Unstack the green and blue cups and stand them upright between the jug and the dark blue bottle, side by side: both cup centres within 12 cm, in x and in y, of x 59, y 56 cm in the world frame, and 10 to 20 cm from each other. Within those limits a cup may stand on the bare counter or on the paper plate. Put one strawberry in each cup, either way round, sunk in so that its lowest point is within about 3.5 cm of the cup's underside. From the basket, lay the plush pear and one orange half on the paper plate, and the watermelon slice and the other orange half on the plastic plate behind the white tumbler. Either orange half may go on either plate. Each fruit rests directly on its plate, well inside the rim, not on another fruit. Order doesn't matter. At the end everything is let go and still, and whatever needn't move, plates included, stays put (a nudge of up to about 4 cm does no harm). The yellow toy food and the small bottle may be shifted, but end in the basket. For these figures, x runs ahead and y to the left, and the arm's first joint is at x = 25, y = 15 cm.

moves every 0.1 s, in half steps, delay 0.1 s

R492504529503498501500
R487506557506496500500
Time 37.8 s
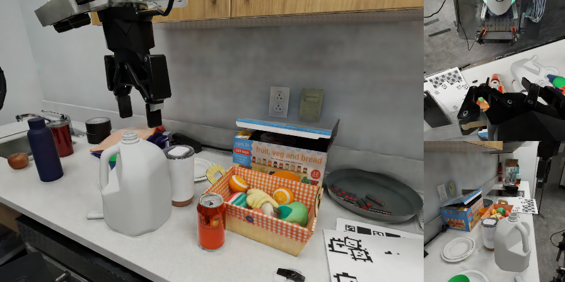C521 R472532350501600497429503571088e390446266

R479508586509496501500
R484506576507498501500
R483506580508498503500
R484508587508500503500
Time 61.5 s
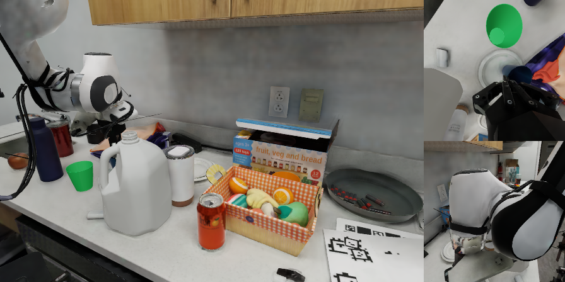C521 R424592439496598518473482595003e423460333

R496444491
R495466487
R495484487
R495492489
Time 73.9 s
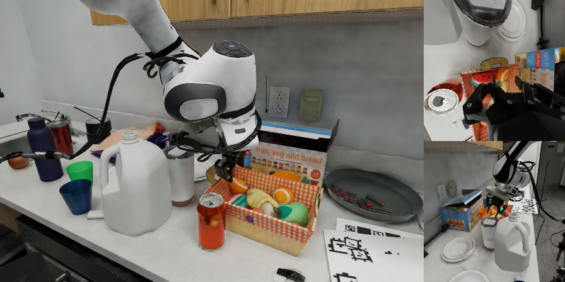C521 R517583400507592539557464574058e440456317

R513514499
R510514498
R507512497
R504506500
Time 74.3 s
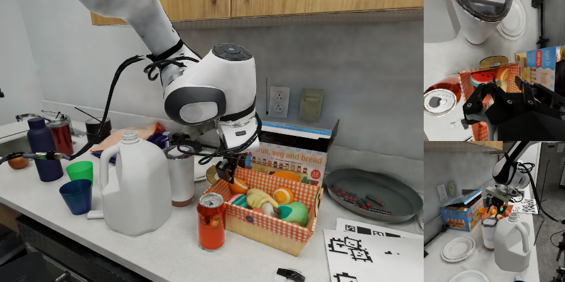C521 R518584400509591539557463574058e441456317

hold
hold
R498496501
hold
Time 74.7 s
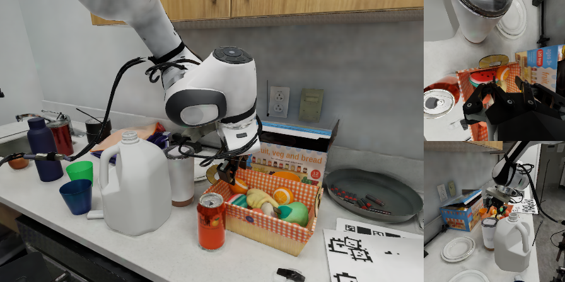C521 R519585400509591539556463574058e442457318

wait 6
R500514504
R500530511502500499500
R503546518504500498500
R507560523
R511564526
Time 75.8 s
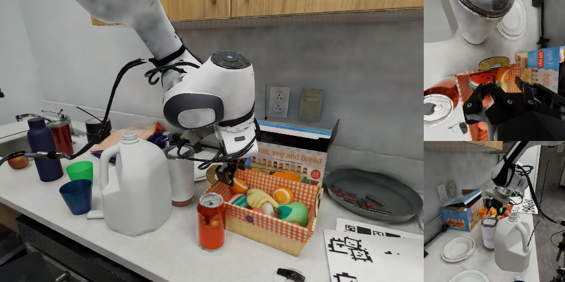C521 R518587402509591541557461573058e443458319

R515562526
R517558530
R518554529
R516538524
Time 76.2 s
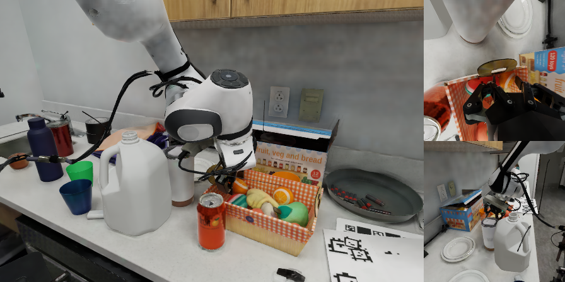C521 R518596405509591541556461573058e447463323

R516524517
R513514512
R512508508
R510506509
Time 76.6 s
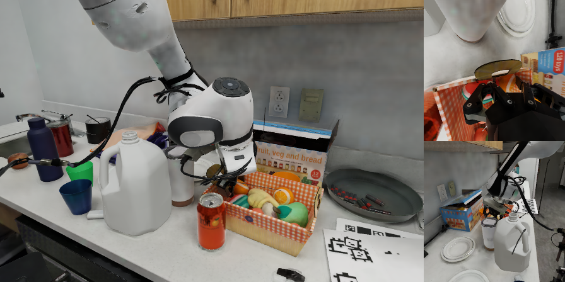C521 R519599406509591541557462573058e449465325

R509506507
R509504507
R506502504
R503500503502502499460
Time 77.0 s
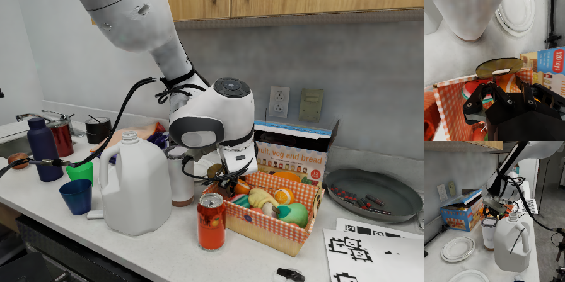C521 R520599406510591541556461573058e449466325

R501500502502500499460
R499500498500500500460
R498500494500500500460
R496500495498500501463
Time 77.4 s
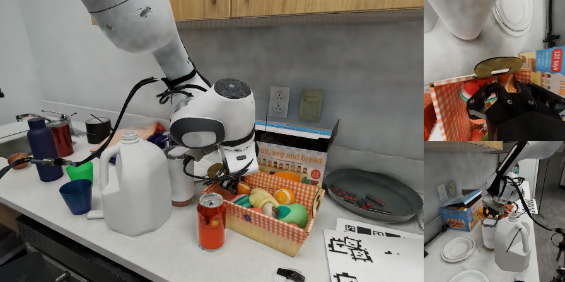C521 R521599407510590542556460572037e450466325

R496500495498500501463
R496500495498500501463
R496500495
R496500495
R496500495
R496500495
R497488497
R497478497
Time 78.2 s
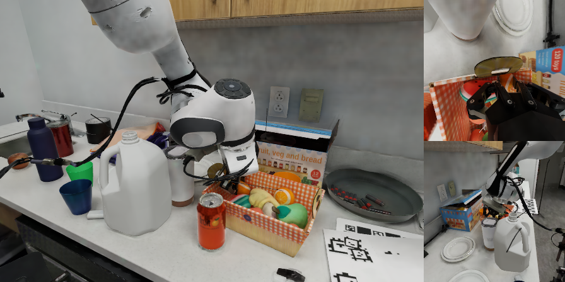C521 R521599407511590542556460572037e450466325

R497464497
R495452498
R493426499
R490404497
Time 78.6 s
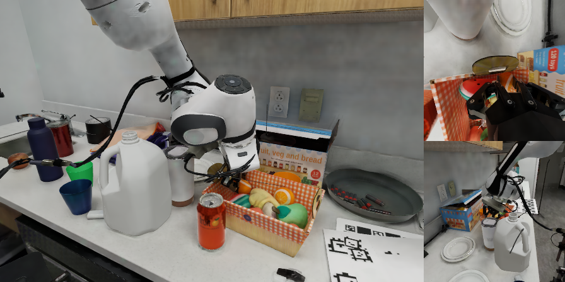C521 R522595407511590541556460573037e448464324

R488418496
R486442493
R485468491
R485488489
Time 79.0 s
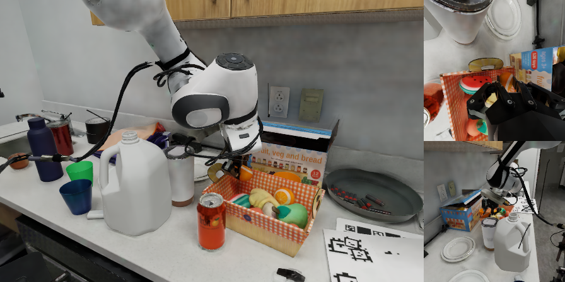C521 R522586408511590542556459572037e445461322

R487496490
R489494494
R491492495
R495490498
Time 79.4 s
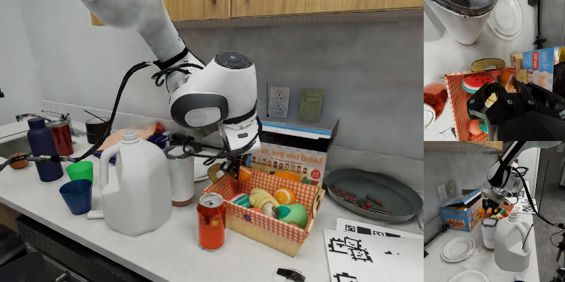C521 R521586407511591541556461572037e444460322

R497492497
R497496499
hold
hold
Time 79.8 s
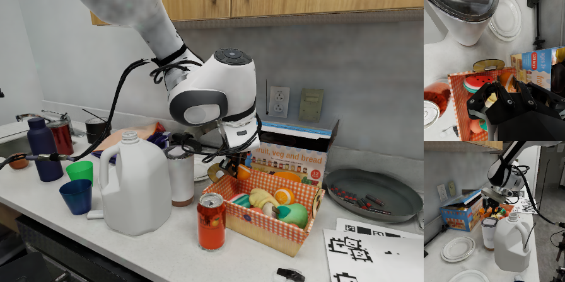C521 R520585407510591541557461572037e443459321

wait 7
R482460514504494500490
R462418524508488499490
R438380534507484497490
R422358536505482496490
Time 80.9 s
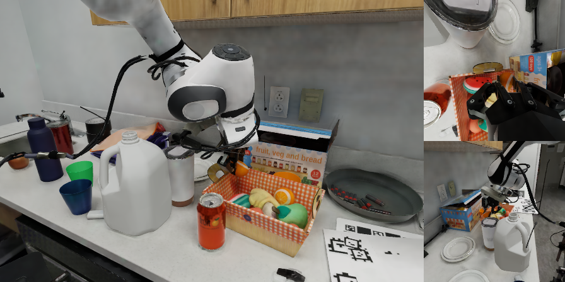C521 R518581409509590543555460573036e441457319

R403358533502482495490
R394368531501482493490
R396402526498486494490
R403432521494490496490
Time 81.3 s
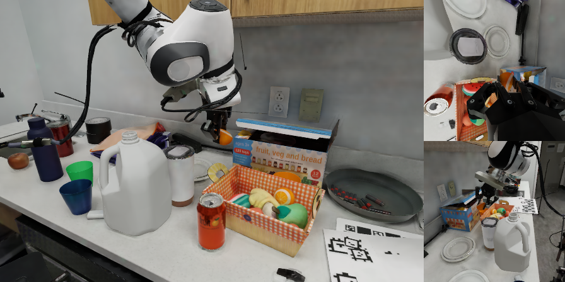C521 R505560417508589545546457578036e431450312

R410454522492492497490
R437472515493496499490
R439482519493496499490
R434486523493496499490
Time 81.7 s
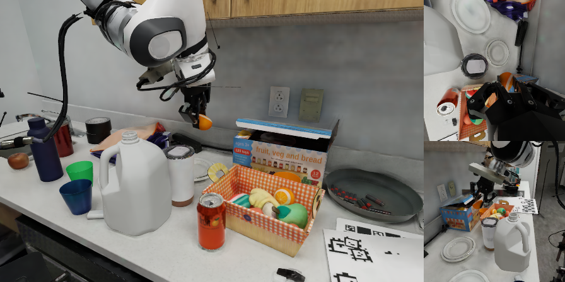C521 R492553422508590542541459581036e424447308

R422486532492496497490
R433488527495496498490
R430490529493496499490
R428494530493496499490
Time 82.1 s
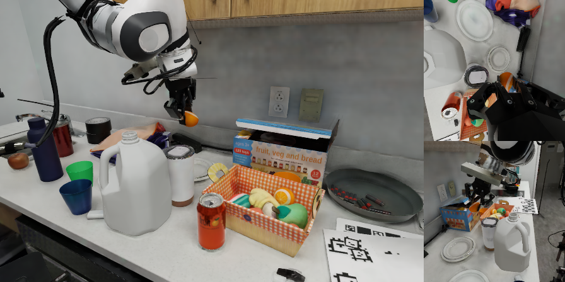C521 R482552426508592539539461584036e422447308

R421496535490496497490
R436496533493496499490
R435504537496496500490
R437510541497496499490
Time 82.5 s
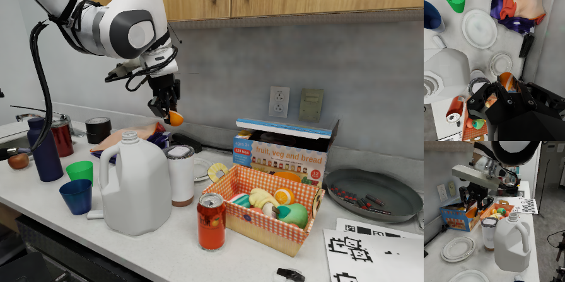C521 R471553430508593535536465586036e420447309

R430520546497494499490
R443520541
R445532544501494502490
R448542547504494505490
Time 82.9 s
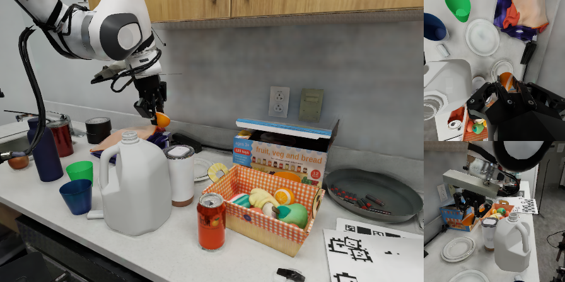C521 R459556433508594532534467588036e419447311

R441552552507494506490
R453544549509496505490
R451552548509496505490
R450556547509496507490
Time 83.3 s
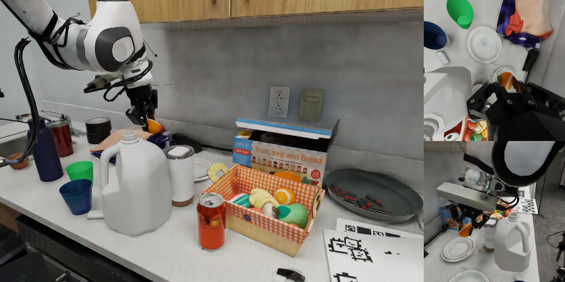C521 R452562437506594533531467589036e420449315

R444564547511496506490
R454554541509496507490
R451558539509496507490
R450560540509496507490
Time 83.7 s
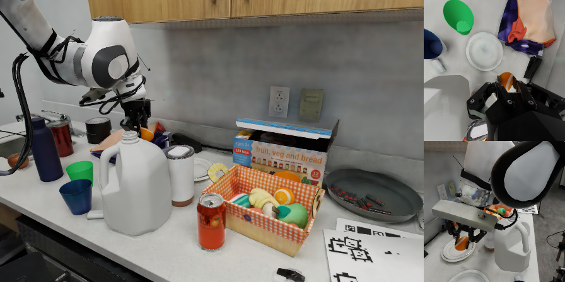C521 R445570441503594535529466589036e421452321

R444566543511496506490
R455554538509496507490
R452558537509496507490
R451560539509496507490
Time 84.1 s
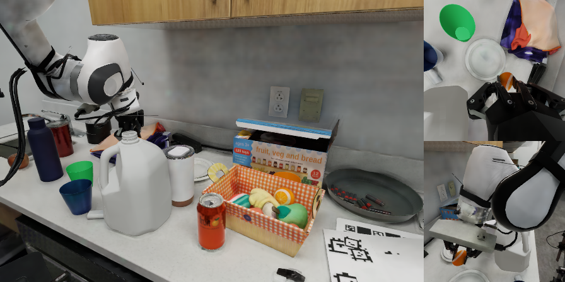C521 R437579444500593537528465589036e421455327

R445564544511494506490
R455554542509494505490
R459558543509494505490
R468556543509496505490
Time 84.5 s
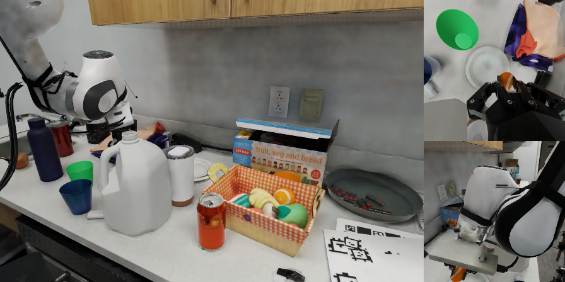C521 R430588446497592538527464589036e422459332

R473554544510496504490
R476548540509496505490
R483542537508498503490
R488536535508498503490
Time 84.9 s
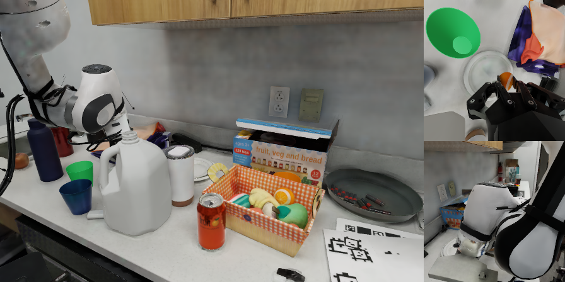C521 R425596448495592539526463589036e423464338

R493530531507498501490
R496520528507500501490
R498518527507500501490
R500516526505500502490
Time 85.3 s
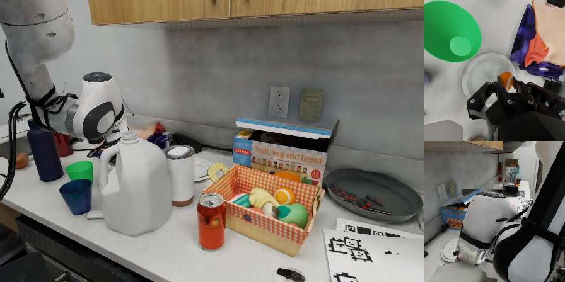C521 R424600449494591540525463589036e423467341

R501518523
R501520523
R501522523507500501490
R503516523507500501490
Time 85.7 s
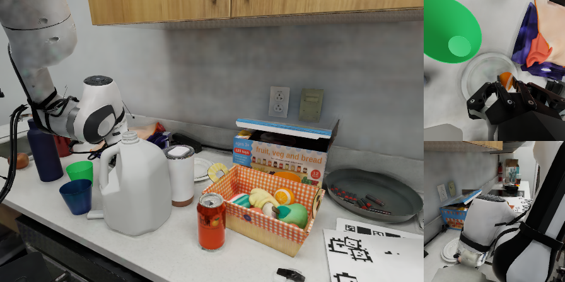C521 R424602449494592540526463589036e424468342

R503510523507500501490
R501506523
R501502523
R501500523
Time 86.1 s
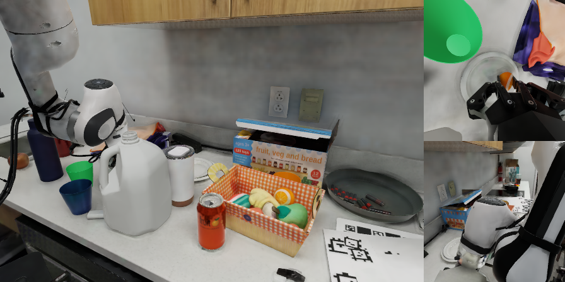C521 R424604450494591540526462589035e424469343

R500500522
R501502517
R501504513
R502504506
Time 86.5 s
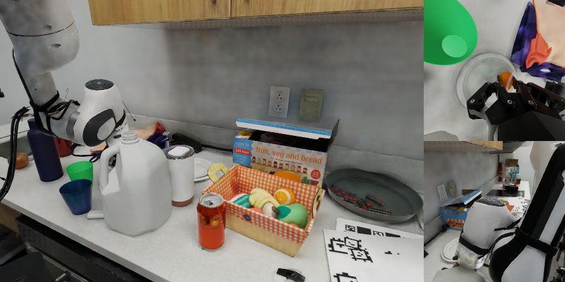C521 R424604452494590542526461588035e424470344

hold
hold
R501496497
R501496497
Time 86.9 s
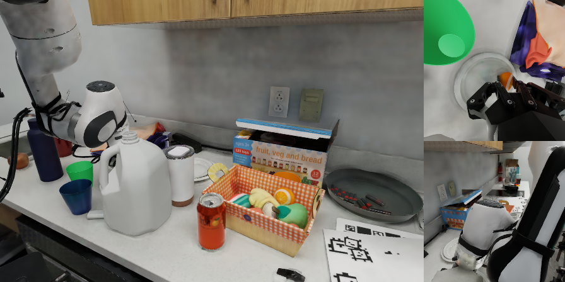C521 R424604452494590543526460588035e425471344

R499496498
R499498498
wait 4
R499498498497500499526
R499498498497500499526
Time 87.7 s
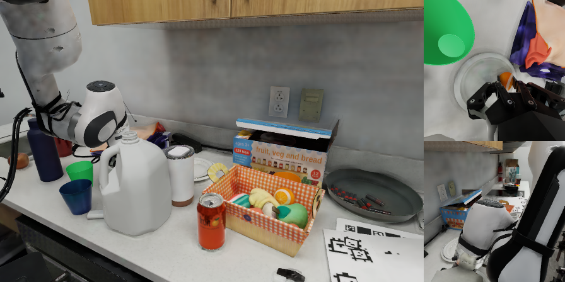C521 R424604453494590543526460588035e425471344

R499498498497500499526
R500498496497500499518
R500498496497500499510
R500498496
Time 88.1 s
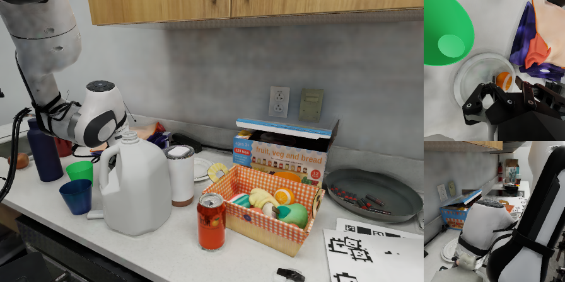C521 R424604453494590543526460588060e425471344

R500498496
hold
hold
hold
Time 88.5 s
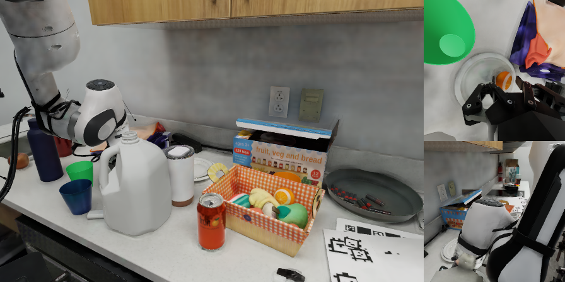C521 R424604452494591542525461588061e424470344

hold
hold
hold
R500488494
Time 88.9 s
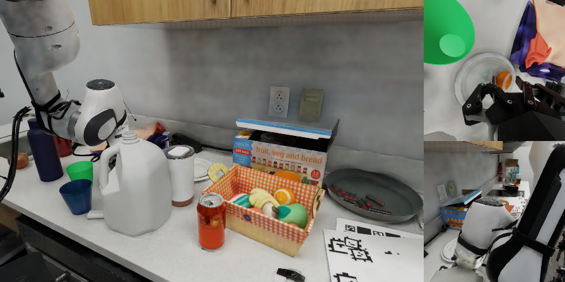C521 R424604452494591542525461588061e424470344

R502476488
R506444474497498499500
R510418457495498498500
R540394438490496496500
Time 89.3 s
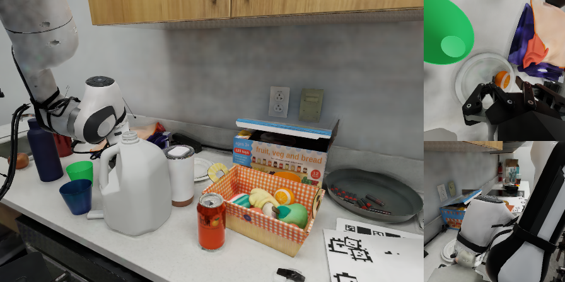C521 R424599452494591541525461589061e423467340

R567382425487496495500
R589380418486496493500
R603382414486494493500
R606388415486492493500
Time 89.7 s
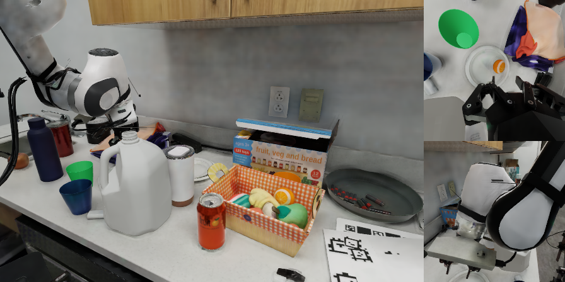C521 R433584445495593536525466591061e422458330

R603392419486490493500
R600396422486490493500
R600398427485490491500
R592418434488490492500
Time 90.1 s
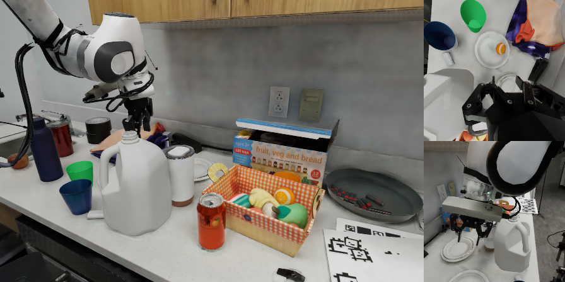C521 R451565432497596527522474594061e421449315

R587434443490490491500
R582448451490488491500
R562468468492490492500
R565478469498488496486
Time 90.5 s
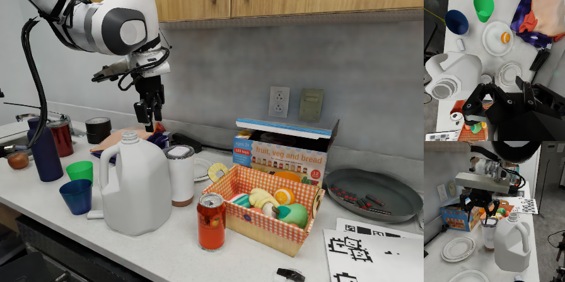C521 R461556424499597523521478595061e420446308

R570484465506488500486
R581484456510486503489
R566488460510490503500
R563496454513488505500
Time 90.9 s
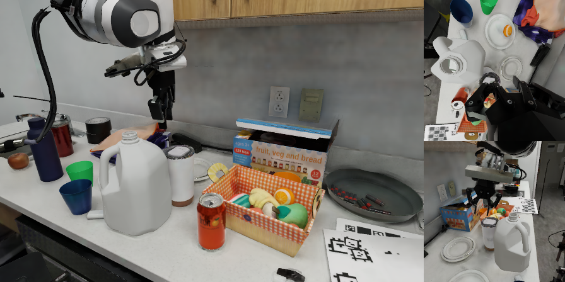C521 R471553418498597524518477596047e420446305

R560504452518488506500
R566508445520488507500
R558510452517490504500
R561514453519490503500
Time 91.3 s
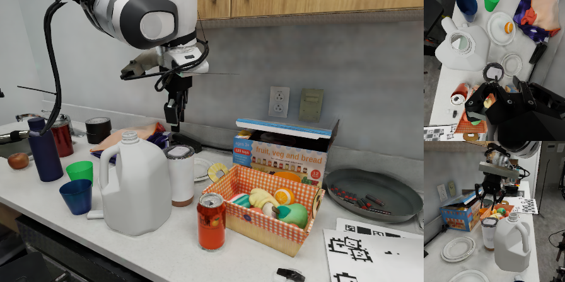C521 R480553411492595530516471594047e421445302

R563520453519488503500
R569526448521488504500
R562524455516490502500
R564530456512490502500
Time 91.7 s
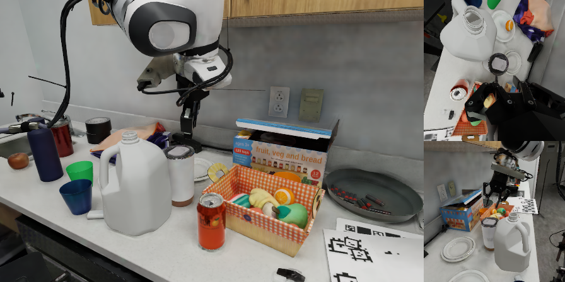C521 R489554404488591539515463592047e423445301

R568538459510490503500
R574546459510490504500
R567542468510490504500
R575548471497490503500
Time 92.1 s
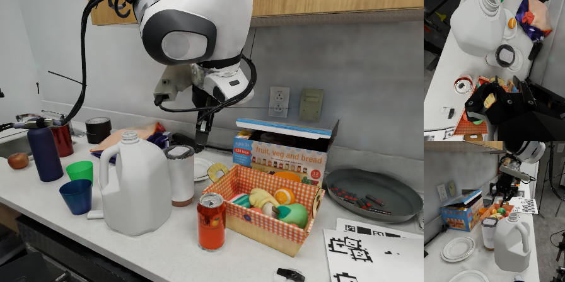C521 R496558396484589543513459590047e426445301

R580552474486490502500
R588558472476488499500
R575550482480490498500
R579556481476492499500
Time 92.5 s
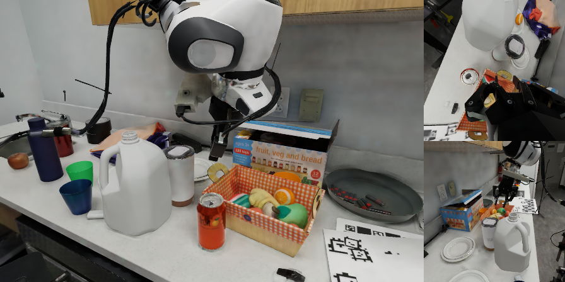C521 R504563390480591537511464593047e432448304

R581562477472492501500
R576556480474492500500
R582564479472492501500
R585570476470492501500
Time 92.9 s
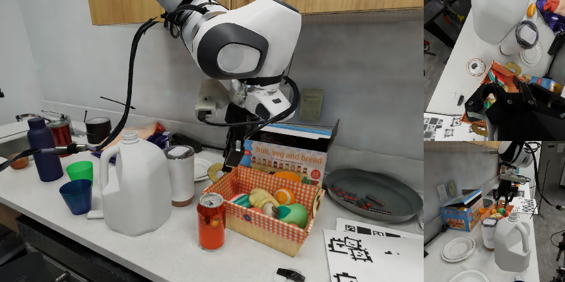C521 R511569386478594526508475597047e438452310

R575560482477494501500
R574560485478494500500
R569558484478494500500
R567554483478494500500
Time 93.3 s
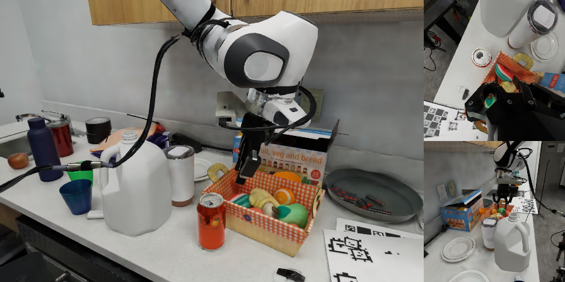C521 R518576382476596515505486599047e445457315

R556544490484494498500
R553540491487494499500
R546536492487494499500
R544534491487496499500
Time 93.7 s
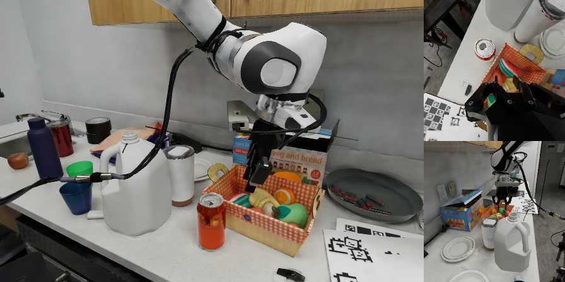C521 R524581380474596507503494600047e450462319

R542534491488496498500
R540534492490496497500
R540532492490496497500
R538532493490496497500
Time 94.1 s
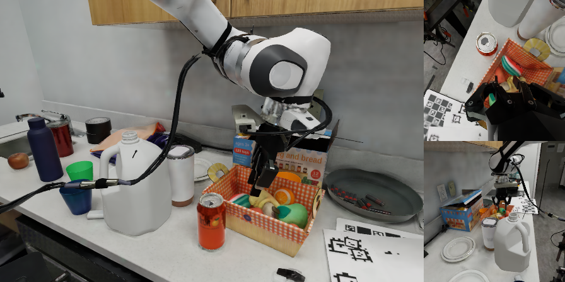C521 R526583379474597503502498600047e452465321

R536530494491496499500
R531526496493496499500
R529524497495498498500
R524520496
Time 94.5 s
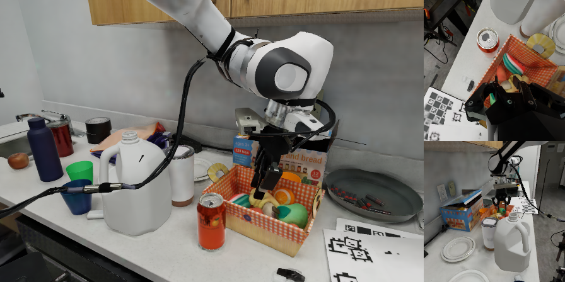C521 R528584379474597500502500600047e453466322

R523518497
R523518497
R521518498
R518518497
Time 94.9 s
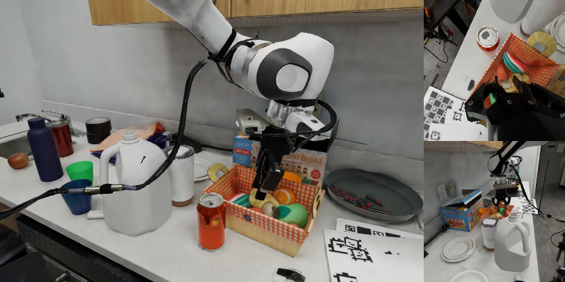C521 R529585378474597500502501600047e454467323

R511514500
R506508504
R502500506
R500496504
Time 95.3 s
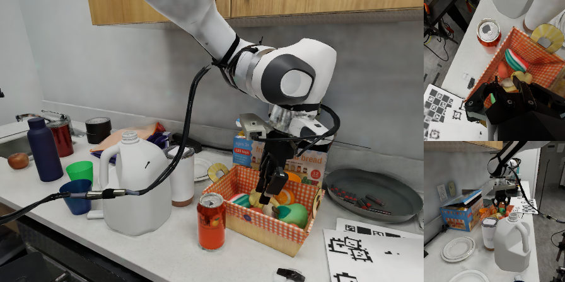C521 R531587378475597498501502600047e456469323

R498496501
R497496499
R497498497
R497498497
R497498497
R497498497
R495498498
R495498498
R490512497503496501500
R488528496504492500500
R483542496506488500500
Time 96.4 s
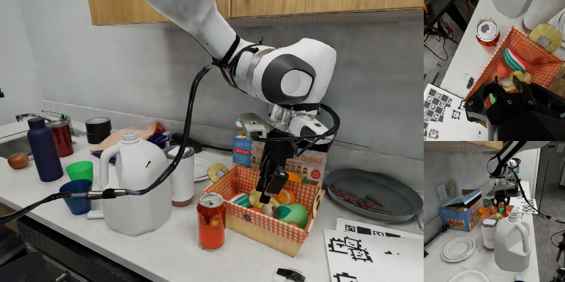C521 R531587378475597499501502600047e456469323

R485552495510484498500
R486556497510484498500
R488558498512484497500
R492558501510490498500
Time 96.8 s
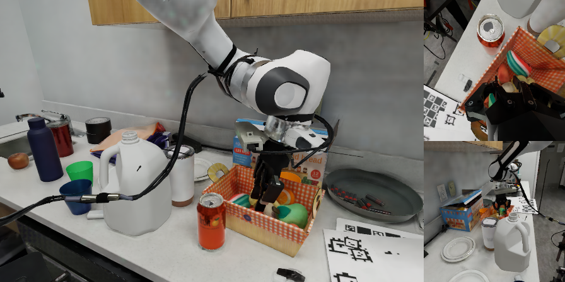C521 R528594377474597499494499600047e456470323

R493556503508494499500
R493554505508496499500
R492552508508498499500
R497540508508498499500
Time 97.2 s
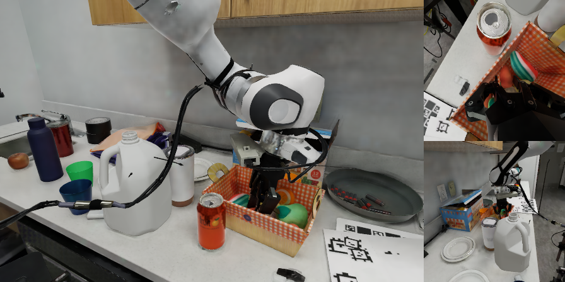C521 R526600377475597499492499600047e457471324

R499528507506498500500
R502518506506498500500
R502512506506498500500
R504512505506500500500
